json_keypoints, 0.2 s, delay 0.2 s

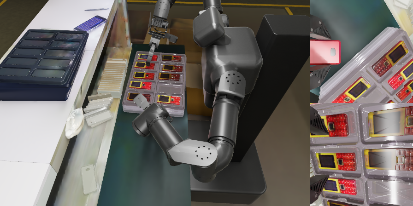R 347 -276 141, 27 27 -92, 5 96 29, 84. L 276 127 108, 2 -48 -88, -71 -62 32, 55. Camera 237 817 1032, 4 -65 -76, -100 -6 0
{"right": {"points": [314.1, -308.1, 251.8, 344.3, -325.5, 125.7, 349.1, -226.0, 156.2]}, "left": {"points": [273.2, 185.2, 212.9, 249.4, 103.8, 120.1, 302.8, 150.7, 95.7]}}

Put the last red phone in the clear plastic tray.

{"right": {"points": [287.0, -256.4, 249.5, 320.1, -211.8, 131.2, 322.7, -138.9, 204.7]}, "left": {"points": [319.8, 177.3, 218.0, 291.0, 67.4, 169.7, 319.1, 94.3, 126.6]}}
